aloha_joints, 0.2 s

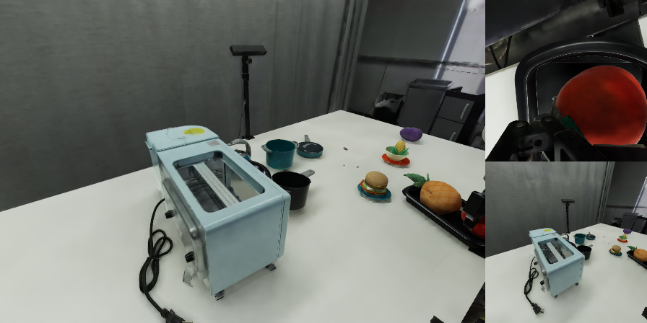R joints -6 11 -18 -163 30 172 -32, 289 -179 45, -2 2 -100, 37 93 1, 70. Camera 289 567 484, 70 -51 -50, -60 -80 -1
[-0.101, 0.193, -0.322, -2.839, 0.528, 2.997, -0.552, 0.83]

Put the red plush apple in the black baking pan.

[-0.118, 0.214, -0.311, -2.811, 0.531, 2.995, -0.559, 0.35]
